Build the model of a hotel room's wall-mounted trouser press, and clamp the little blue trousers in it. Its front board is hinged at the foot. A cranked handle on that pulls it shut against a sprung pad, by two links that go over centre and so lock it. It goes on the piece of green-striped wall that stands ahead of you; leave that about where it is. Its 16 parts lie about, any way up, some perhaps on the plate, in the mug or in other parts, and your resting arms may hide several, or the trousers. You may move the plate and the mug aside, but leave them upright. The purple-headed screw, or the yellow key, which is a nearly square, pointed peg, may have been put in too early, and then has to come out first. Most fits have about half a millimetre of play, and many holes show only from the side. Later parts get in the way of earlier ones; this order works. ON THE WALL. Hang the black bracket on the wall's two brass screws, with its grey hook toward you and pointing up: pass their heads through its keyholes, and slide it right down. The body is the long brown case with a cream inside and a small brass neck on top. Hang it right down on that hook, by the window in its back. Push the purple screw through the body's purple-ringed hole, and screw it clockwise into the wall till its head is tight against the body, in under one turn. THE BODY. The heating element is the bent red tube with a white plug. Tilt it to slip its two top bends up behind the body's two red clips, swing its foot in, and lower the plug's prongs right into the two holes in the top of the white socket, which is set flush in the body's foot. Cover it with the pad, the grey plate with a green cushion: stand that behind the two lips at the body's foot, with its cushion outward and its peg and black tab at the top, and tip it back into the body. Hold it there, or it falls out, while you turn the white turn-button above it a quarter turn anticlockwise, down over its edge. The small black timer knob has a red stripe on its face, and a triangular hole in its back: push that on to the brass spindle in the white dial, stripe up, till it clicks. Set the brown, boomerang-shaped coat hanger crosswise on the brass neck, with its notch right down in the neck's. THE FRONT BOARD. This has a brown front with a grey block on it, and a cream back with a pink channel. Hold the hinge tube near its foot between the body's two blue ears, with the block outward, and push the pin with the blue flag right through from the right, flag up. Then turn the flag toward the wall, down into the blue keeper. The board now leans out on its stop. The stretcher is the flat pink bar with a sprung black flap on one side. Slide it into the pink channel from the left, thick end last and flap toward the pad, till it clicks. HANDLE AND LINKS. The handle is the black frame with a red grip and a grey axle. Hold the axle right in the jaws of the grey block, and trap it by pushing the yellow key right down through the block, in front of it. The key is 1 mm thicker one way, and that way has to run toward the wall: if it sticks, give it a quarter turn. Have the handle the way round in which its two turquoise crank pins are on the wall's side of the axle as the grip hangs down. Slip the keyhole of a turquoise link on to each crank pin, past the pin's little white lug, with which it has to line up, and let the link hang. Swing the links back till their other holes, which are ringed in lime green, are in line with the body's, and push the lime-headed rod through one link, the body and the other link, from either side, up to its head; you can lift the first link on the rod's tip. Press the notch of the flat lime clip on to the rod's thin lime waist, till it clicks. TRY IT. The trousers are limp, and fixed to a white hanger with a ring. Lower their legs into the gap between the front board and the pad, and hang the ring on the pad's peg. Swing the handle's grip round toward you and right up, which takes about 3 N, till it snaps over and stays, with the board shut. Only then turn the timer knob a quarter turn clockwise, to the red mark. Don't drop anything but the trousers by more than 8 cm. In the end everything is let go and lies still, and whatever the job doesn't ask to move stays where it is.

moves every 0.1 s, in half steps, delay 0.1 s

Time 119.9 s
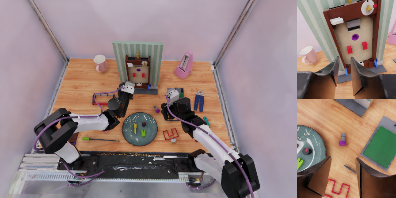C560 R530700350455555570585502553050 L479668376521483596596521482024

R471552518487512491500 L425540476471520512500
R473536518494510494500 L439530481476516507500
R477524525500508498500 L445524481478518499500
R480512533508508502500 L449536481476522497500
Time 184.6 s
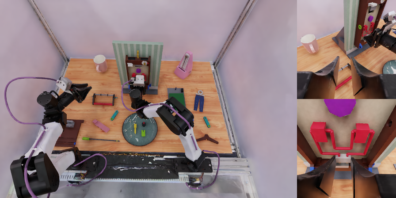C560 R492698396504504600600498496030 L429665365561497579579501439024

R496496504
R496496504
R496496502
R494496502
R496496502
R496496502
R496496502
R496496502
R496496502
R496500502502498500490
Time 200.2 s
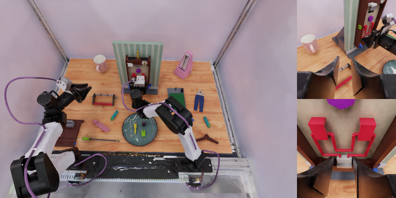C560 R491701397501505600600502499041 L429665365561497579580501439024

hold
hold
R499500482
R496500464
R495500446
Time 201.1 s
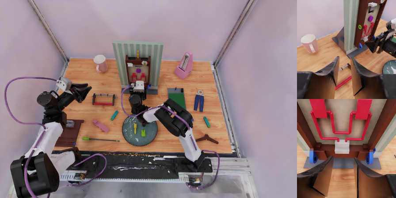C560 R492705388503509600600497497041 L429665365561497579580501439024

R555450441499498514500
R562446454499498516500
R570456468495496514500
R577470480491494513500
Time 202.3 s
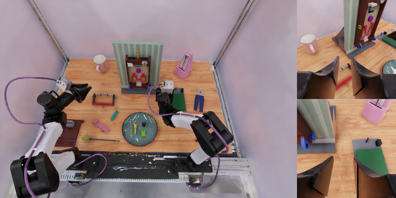C560 R532700379508528596600498492041 L429665365561497579580501439024

R563500508484480505500
R561500511484480505500
R559504515486480505500
R553500521488478505500
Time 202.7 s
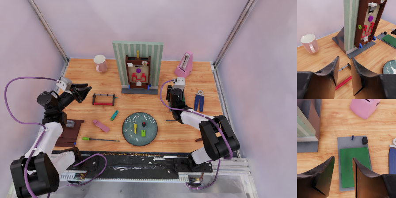C560 R547703380508539592600498492037 L429665365561497579580501439024

R550492529492478504500
R540492542496478506500
R529496550500480506500
R517502551500480506500
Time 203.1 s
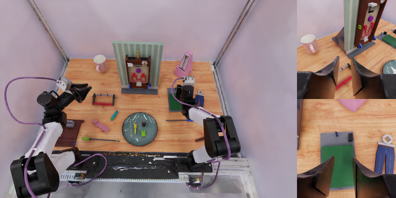C560 R560707382507548587600498493037 L429665365561497579580501439024

R508502544502480504500
R498484540508482504500
R494478540512484503500
R490478541514484503500
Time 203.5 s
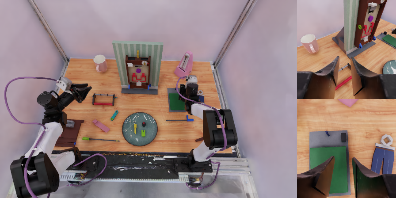C560 R565713385505554584600498495037 L429665365561497579580501439024

R490478543514486505500
R490476543516488505500
R491468547518488505500
R491464549520488503500
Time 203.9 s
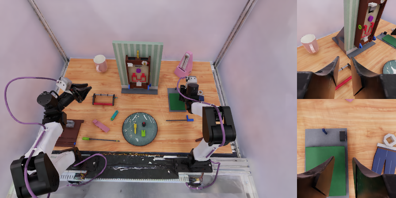C560 R566717386503557582600498497037 L429665365561497579580501439024

R491464549522490503500
R491464547522490503500
R488460543522490505500
R488456541522490505500
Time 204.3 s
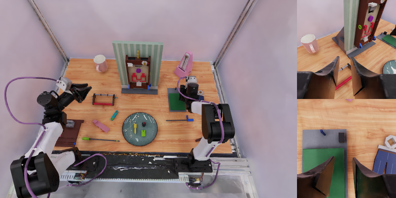C560 R566719387503558582600498497037 L429665365561497579580501439024

R488450541522490505500
R488450541522490505500
R488452539522490503500
R488454537522490503500
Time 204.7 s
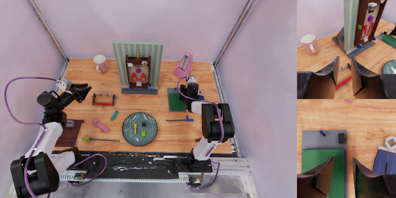C560 R566719388503557582600499498037 L429665365561497579579501439024

R488458533520492503500
R491468525514494503500
R495478516510496501500
R498488508
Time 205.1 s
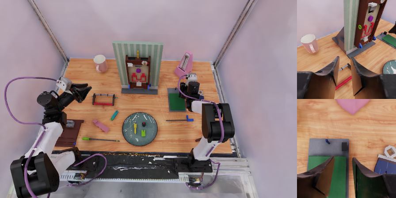C560 R565714392499551586600500501037 L429665365561497579579501439024

hold
R500502496
R502504496
R502504496
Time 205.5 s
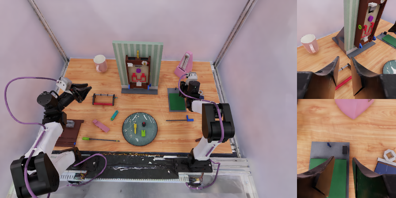C560 R565713393498549587600500502037 L429665365561497579579501439024

R502504496
R502504496
R502504496
R502504496
R502504496
R500504496
R500504496
R500504496
R500504496
R500504496
R500504496
R500520508
R501536518498502500500
R501536520
R502534528
R502514536506502500500
R503502544510504501500
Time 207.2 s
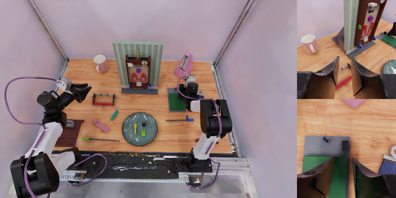C560 R565721392498554584600500502037 L429665365561497579580501439024

R502502542510504501500
R502502532508504500500
R504502528508504500500
R503504526506504500500
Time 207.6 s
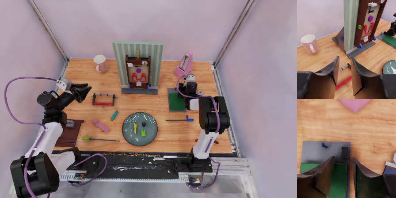C560 R565723396498552585600500502037 L429665365561497579580501439024

R503506526506504500500
R503510526
R503510524
R503508520
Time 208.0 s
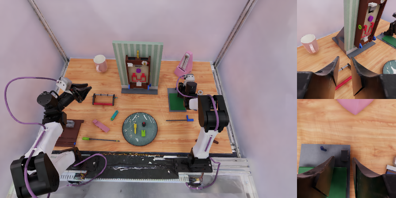C560 R565724398498551586600500502037 L429665365561497579580501439024

R503506516
R503504512
R503504510
R503502510
R503504510
R505504510
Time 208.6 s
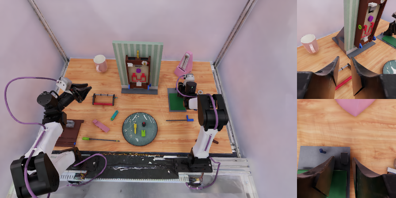C560 R565725399498551586600500502037 L429665365561497579580501439024

R502504506
hold
R500504498
R502504498
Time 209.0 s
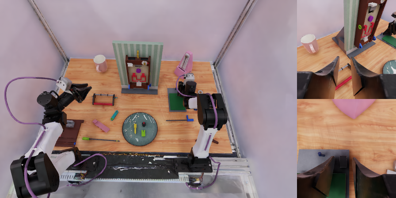C560 R565724400499549587600500501037 L429665365561497579580501439024

R502504498
R502504498
R500504498
R500504498
R500504498
hold
R502502498
R500502498
R500504498
R500504496
R500502496
R500502496
R500502498
R502502498
R502502498498500500463
R502502498498500500463
R500502496498498500476
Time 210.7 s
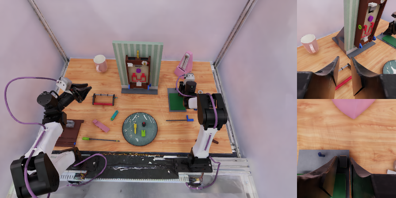C560 R565724401500549587600500500019 L429665365561497579580501439024

R496502496498498500487
R496504496498498500487
R496504496498498500487
R498504496
R498504496
R498502496
R498504496
R498504496
R498502496
R498502496
R500502496
R500502496
R500502496
R500504496
R500502496
R500502496
R500504496
hold
hold
R500502498
R500502498
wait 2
R498478500
R500458498
R500438500
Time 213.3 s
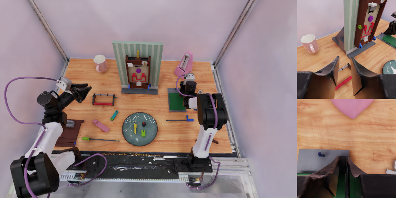C560 R566724400500551586600500500014 L429665365561497579580501439024

R500420504
R499410510510512501490
R501398516518526501490
R505400522526542501490
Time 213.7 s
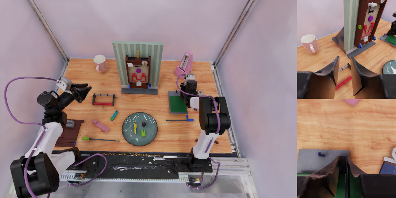C560 R566723393502561579600499499014 L429665365561497579580501439024

R507404524532554500490
R509416524534560502490
R517426519534566502490
R523434515534570502490
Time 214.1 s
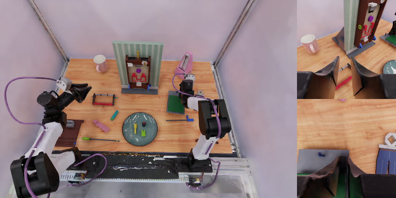C560 R566720390518562577598495481014 L429665365561497579580501439024

R523436513534572502490
R523442515536572502490
R521446517536572500490
R519460521536568500490
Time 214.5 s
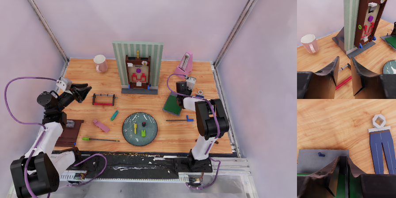C560 R568721384540561569589492455014 L429665365561497579580501439024

R515478523534560500490
R513492521532552500490
R509492526530538500490
R508488530530526498490
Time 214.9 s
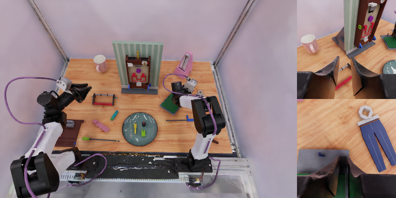C560 R569722383555558560576493436014 L429665365561497579580501439024

R506484530526518499490
R506488530522514497490
R506492528522512497490
R504494528520510497490
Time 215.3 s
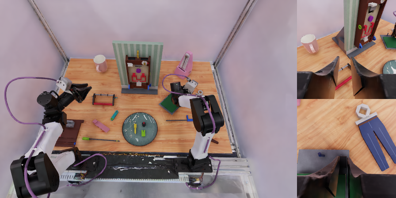C560 R570723383558556559573496431014 L429665365561497579580501439024

R504500528518508495490
R503504524518508495490
R503506522516508495490
R501504520514506495490
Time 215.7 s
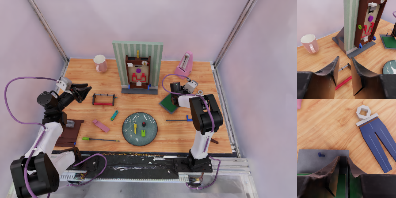C560 R570724384559554559571498430014 L429665365561497579580501439024

R501502516512506495490
R501502514510504495490
R501500512510504495490
R501500512510504495490
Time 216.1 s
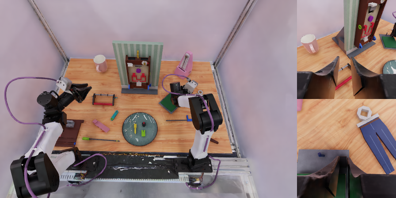C560 R570724385560553560571499430014 L429665365561497579580501439024

R501500512510504495490
R503500510508504498490
R500500508506502498490
R502498504
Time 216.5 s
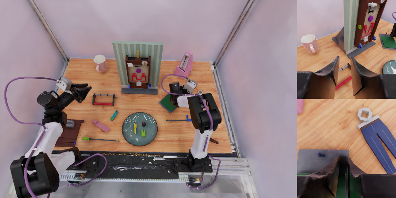C560 R570725386561551560570500429014 L429665365561497579580501439024

R502498504
R500498504
R500498504
R500500502
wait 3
R498500500500500502515
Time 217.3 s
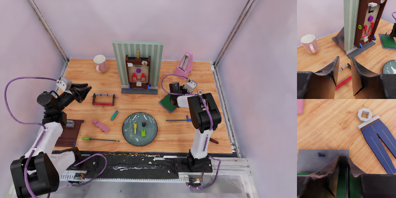C560 R570725386561551561570500429014 L429665365561497579580501439024

R498500498500500502515
R498500498500500502514
R500500496
R498500496
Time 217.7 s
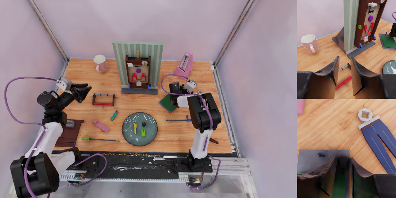C560 R570725386562550561570500429027 L429665365561497579580501439024

R498500496
R498500496
R498500496
R498500496
R498500496
R498500496
R498500496
hold
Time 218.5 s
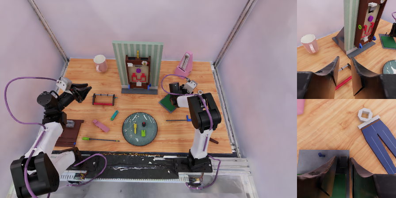C560 R570725386562550561570500429027 L429665365561497579580501439024

R491484490
R485470485
R479456479
R475444479
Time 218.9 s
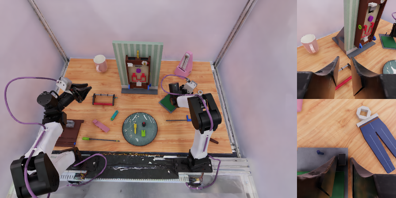C560 R569724384562552559570498429027 L429665365561497579580501439024

R479434491497500510500
R488432499491504521500
R495434510484504531500
R495436524482504539500
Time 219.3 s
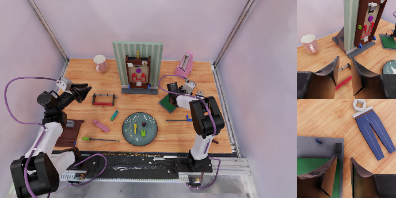C560 R566720379559559555571493430027 L429665365561497579580501439024

R501444526478504541500
R503454520474504544500
R499464520472502544500
R497476516468500544500
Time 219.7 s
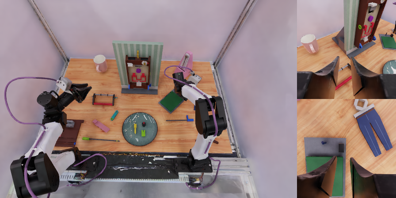C560 R567713381549575545570497429027 L429665365561497579580501439024

R497490514466498542509
R497490512466498542509
R497486514468498544507
R499482516468498544500
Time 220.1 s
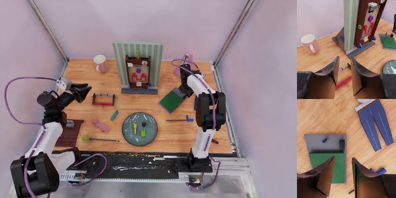C560 R567712382533590529569497428036 L429665365561497579580501439024

R499484514468496544500
R501488512466496544500
R496494506470494538500
R496500504476496533500
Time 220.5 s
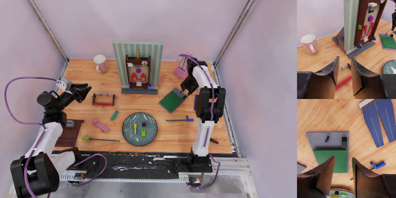C560 R568711384515598513568499427036 L429665365561497579580501439024

R496504500480496529500
R498500504487496523500
R503494512497496516500
R505490514503496510500
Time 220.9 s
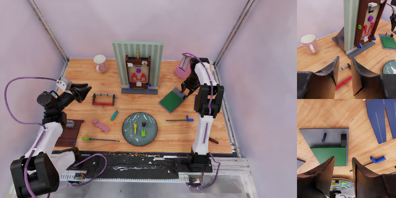C560 R567714383503600499569497427036 L429665365561497579580501439024

R505486518506498508500
R507486524508498506500
R507488526510498503500
R509492522510498501500
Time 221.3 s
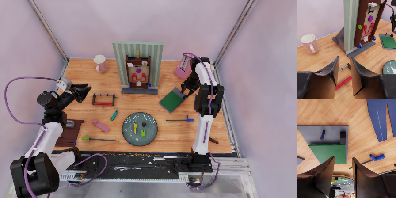C560 R567713383500600498569498428036 L429665365561497579580501439024

R507496514
R503498510
R501498510
R501500510
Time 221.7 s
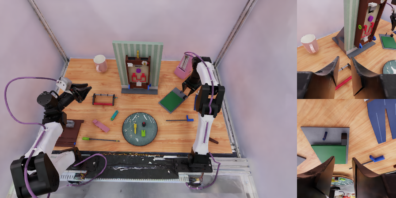C560 R568712384500600500570500429036 L429665365561497579580501439024

R500498508
R500498506
hold
hold
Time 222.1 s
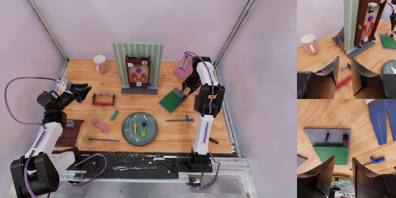C560 R568712385500600501570501429036 L429665365561497579580501439024

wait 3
R498520496498502500500
R496538492
R495552490
R495558482494502502500
R495548484
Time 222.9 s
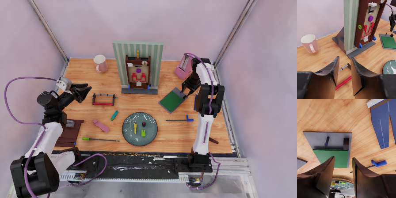C560 R568716385500600502570501429036 L429665365561497579580501439024

R493538490
R493534490
R495530488
R495530486
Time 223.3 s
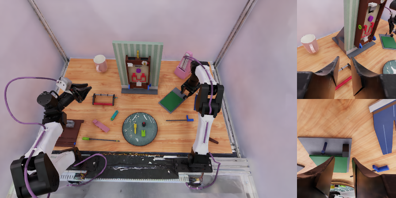C560 R568721385500600502570502429036 L429665365561497579580501439024

R495532484494502500500
R493530484494502500500
R495526484494502500500
R497524482492504500500
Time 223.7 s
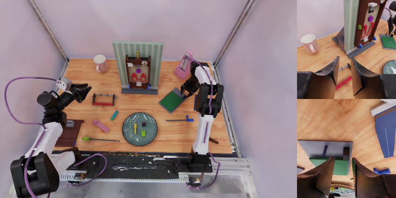C560 R568723386500600504570503429036 L429665365561497579580501439024

R497522480492504500500
R497522480492504500500
R497522480492504500500
R497522478492502500500
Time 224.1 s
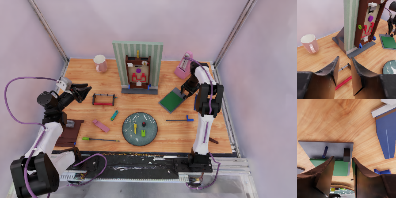C560 R568723386500600504570503429036 L429665365561497579580501439024

R497516480492502500500
R497508490
hold
hold
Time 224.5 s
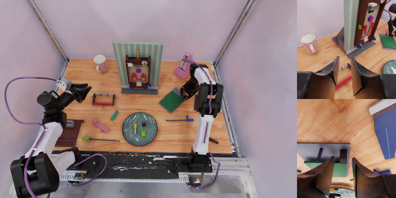C560 R568725383499600501569501428036 L429665365561497579580501439024

hold
R500502498500500500464
R500502498500500500464
R500502498500500500475
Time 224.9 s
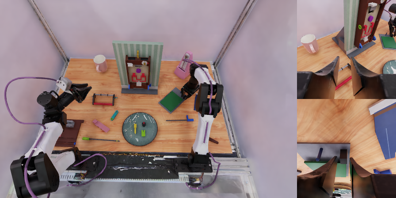C560 R567725383499600501569501427019 L429665365561497579580501439024

R500500500500500500487
R500500500500500500487
R500500500500500500487
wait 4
R500478500
R500458498
R500436498
R500416498
R492396504508498498490
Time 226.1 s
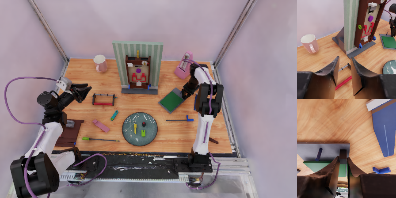C560 R567724382499600499569500427014 L429665365561497579580501439024

R486386501514496495490
R467374490526490491490
R451354487539486486490
R437352486551482483490
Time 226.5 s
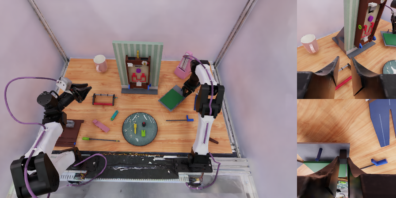C560 R566715382501600502570501428014 L429665365561497579580501439024

R433366488557480481490
R440396493559482481490
R444418499557484481490
R446428505559486481490
